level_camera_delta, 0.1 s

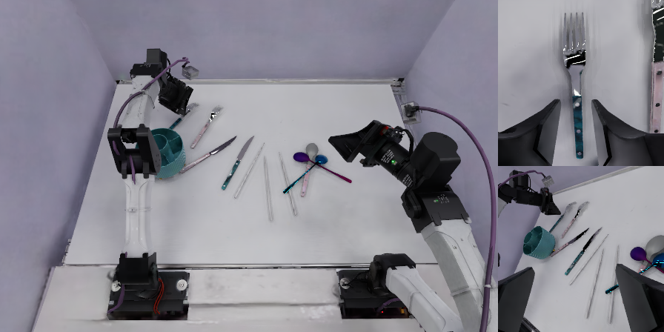R 232 569 397, -53 16 83, 73 60 34, 90. L -245 804 690, 28 87 40, 81 0 -58, 37. Camera 857, 0 87 50, 100 0 0

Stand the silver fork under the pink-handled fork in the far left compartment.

R500500500 L500519500499499500499
